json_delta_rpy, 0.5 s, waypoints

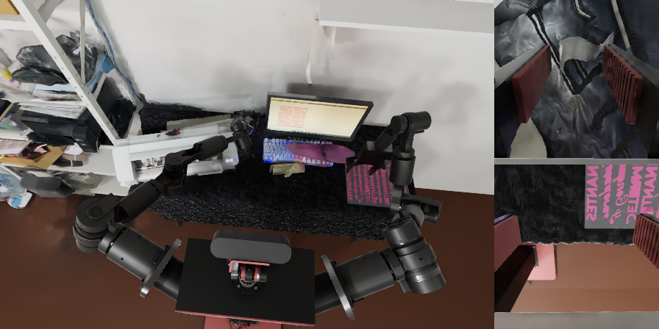R 446 -431 213, 2 1 -100, 0 -100 -1, 86. L 752 70 41, 58 -6 -81, -38 -90 -21, 43. Camera -160 6 1352, 46 3 -89, 9 -100 2

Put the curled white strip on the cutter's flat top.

{"left": {"position": {"x": 0.2, "y": -1.3, "z": -0.4}, "rotation": {"roll": 0.1, "pitch": 0.0, "yaw": -0.5}, "grip": 0.36}}
